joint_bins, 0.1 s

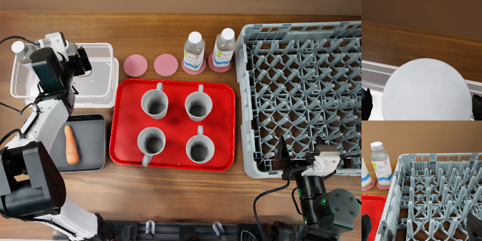R joints -16 22 21 -14 -15 -4, 252 -275 233, 96 1 -27, 1 -100 -1, 88. L joints 15 113 69 13 0 2, 536 378 139, 84 20 -51, 23 -97 -1, 90. Camera 145 5 880, 23 2 -97, 2 -100 -2

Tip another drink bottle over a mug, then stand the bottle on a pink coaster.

128 128 128 128 128 128 238 128 128 128 128 128 128 232
